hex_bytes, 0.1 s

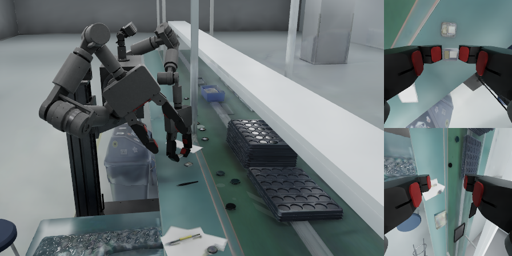R -87 508 1274, 54 83 11, 82 -55 12, 106. L -64 855 1852, 3 100 -4, -67 -1 -75, 18. Camera 879, 0 34 94, 100 0 0

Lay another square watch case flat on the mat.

8008008008008008000007F48138047FC7FA812E90
